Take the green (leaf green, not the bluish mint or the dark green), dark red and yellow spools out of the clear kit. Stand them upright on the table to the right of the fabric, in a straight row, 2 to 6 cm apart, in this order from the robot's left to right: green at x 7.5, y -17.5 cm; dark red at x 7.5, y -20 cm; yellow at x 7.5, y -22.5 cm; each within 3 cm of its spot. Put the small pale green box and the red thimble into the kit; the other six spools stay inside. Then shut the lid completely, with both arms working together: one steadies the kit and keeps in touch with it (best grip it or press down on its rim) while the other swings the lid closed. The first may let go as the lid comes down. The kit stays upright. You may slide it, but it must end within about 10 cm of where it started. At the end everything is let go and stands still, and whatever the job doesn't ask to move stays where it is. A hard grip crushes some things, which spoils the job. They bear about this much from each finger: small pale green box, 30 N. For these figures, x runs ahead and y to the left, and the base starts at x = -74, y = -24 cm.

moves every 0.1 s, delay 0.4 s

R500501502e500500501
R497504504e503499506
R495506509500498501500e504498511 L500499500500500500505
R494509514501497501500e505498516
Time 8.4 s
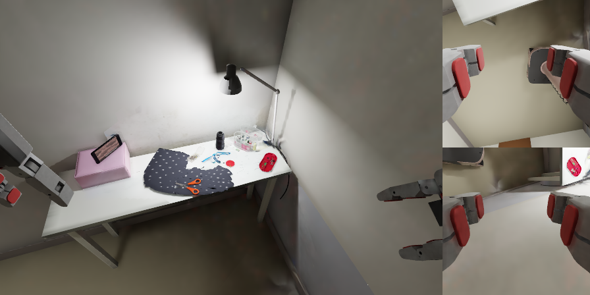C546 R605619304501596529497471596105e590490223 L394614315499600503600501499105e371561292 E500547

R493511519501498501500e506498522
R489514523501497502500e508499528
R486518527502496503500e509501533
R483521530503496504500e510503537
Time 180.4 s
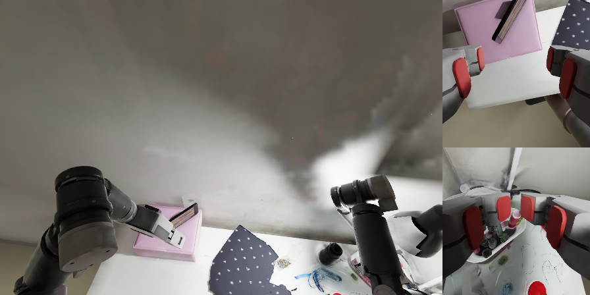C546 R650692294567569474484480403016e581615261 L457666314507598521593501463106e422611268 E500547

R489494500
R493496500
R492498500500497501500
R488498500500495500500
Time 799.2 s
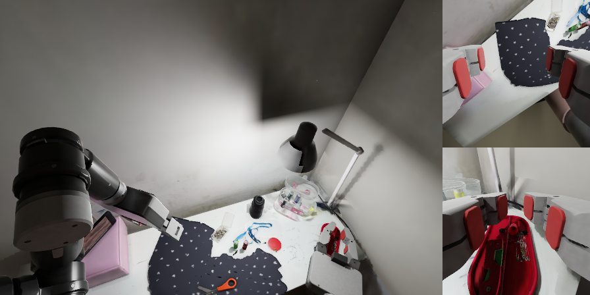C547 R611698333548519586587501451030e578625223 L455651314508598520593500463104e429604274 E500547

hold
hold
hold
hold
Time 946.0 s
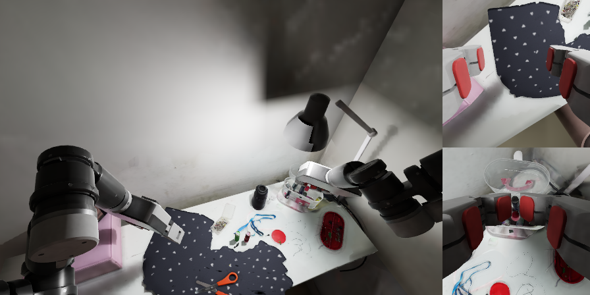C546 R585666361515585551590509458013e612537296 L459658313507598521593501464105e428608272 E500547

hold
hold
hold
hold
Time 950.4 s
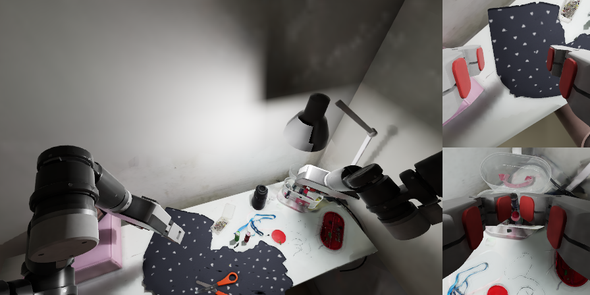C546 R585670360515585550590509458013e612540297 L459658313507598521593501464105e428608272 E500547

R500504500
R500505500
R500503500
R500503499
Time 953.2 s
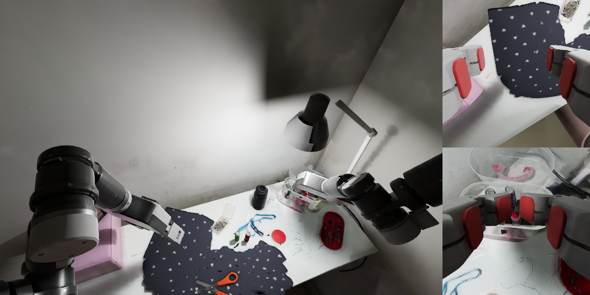C546 R586677361515585550590509458013e611546298 L459658313507598521593501464104e428608272 E500547

hold
hold
hold
hold
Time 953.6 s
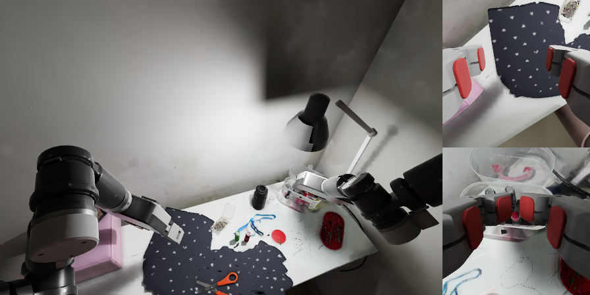C546 R586677361515585550590509458013e611546298 L459658313507598521593501464105e428608272 E500547

hold
R500500500500501500510
R500500500500501500510
hold
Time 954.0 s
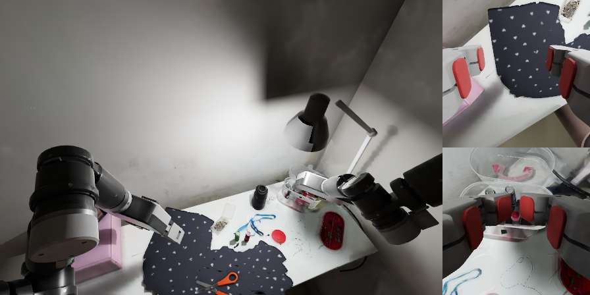C546 R586677361515585550590509458013e611546298 L459658313507598521593501464106e428608272 E500547

hold
hold
hold
hold
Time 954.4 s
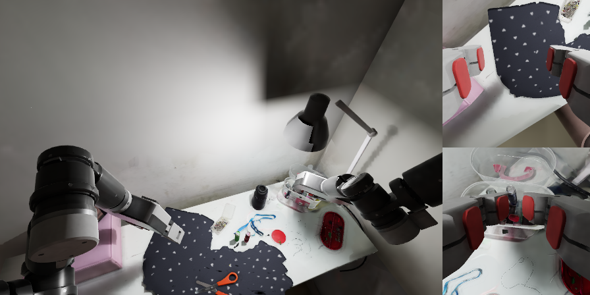C546 R586677361515585550590509458023e611546298 L459658313507598521593501464105e428608272 E500547

hold
hold
hold
hold
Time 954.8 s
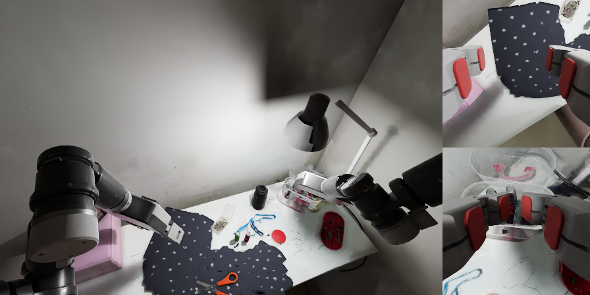C546 R586677361515585550590509458022e611546298 L459658313507598521593501464105e428608272 E500547

hold
hold
hold
hold
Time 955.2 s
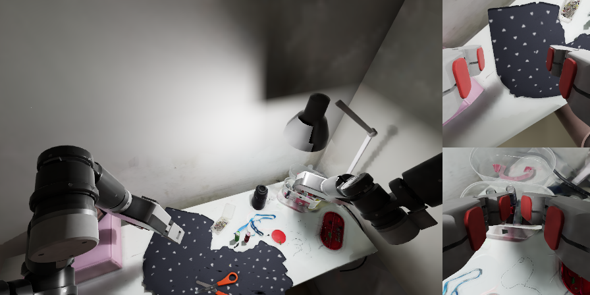C546 R586677361515585550590509458022e611546298 L459658313507598521593501464106e428608272 E500547

hold
hold
hold
hold
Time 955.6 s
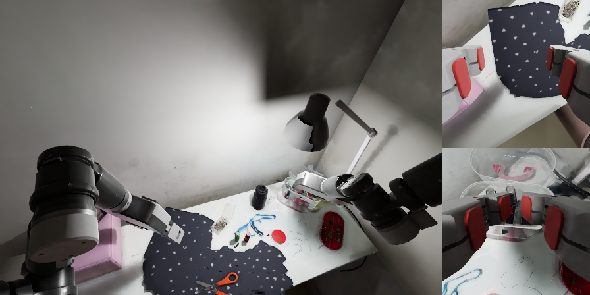C546 R586677361516585550590509458022e611546298 L459658313507598521593501464105e428608272 E500547

hold
hold
hold
hold
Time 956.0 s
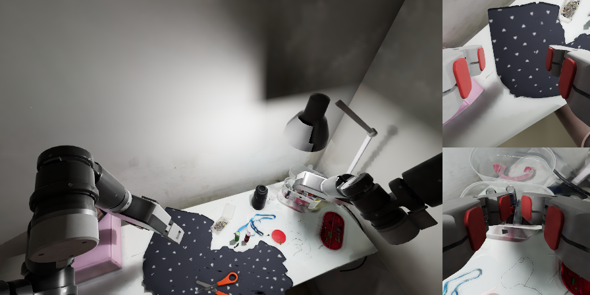C546 R586677361516585550590509458022e611546298 L459658313507598521593501464105e428608272 E500547

hold
hold
hold
hold
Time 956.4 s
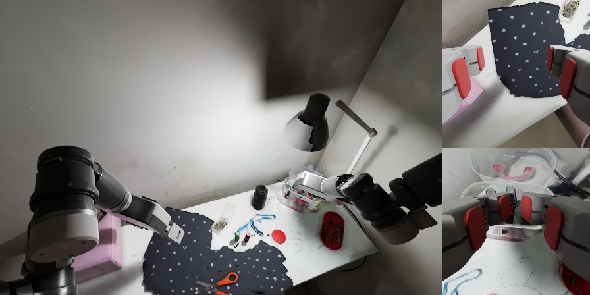C546 R586677361516585550590509458022e611546298 L459658313507598521593501464106e428608272 E500547

hold
hold
hold
hold
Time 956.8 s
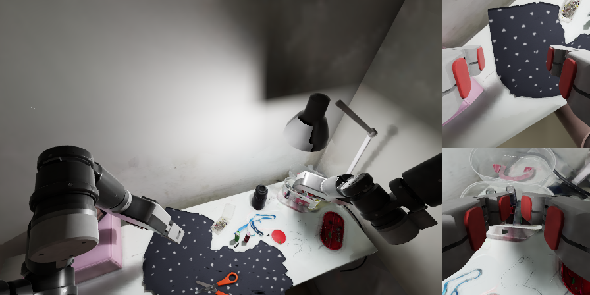C546 R586677361516585550590509458022e611546298 L459658313507598521593501464105e428608272 E500547

hold
hold
hold
hold
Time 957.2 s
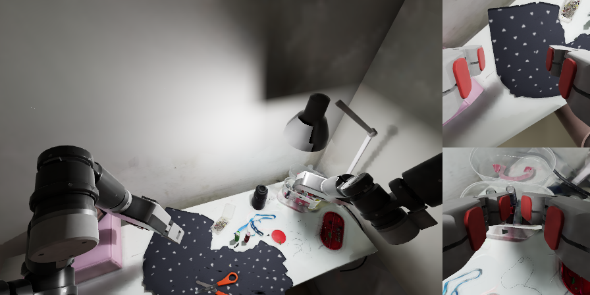C546 R586677361516585550590509458022e611546298 L459658313507598521593501464104e428608272 E500547

hold
hold
hold
hold
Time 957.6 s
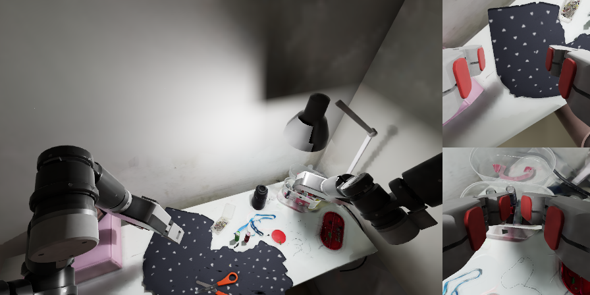C546 R586677361516585550590509458022e611546298 L459658313507598521593501464105e428608272 E500547

hold
hold
hold
hold
